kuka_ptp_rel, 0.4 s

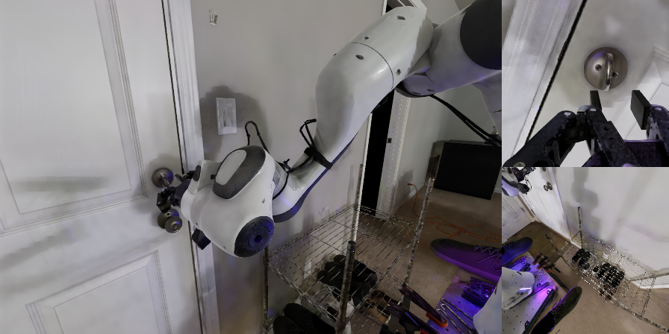R joints 28 29 26 -106 -129 114 113, 614 512 355, 100 8 0, -8 91 -41, 35. Camera 70 629 533, 79 -55 -27, -58 -82 -3

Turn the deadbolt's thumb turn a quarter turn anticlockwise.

PTP_REL {A1 0.10, A2 0.01, A3 -0.12, A4 0.04, A5 0.01, A6 0.03, A7 0.04}
GRIP(35.5)
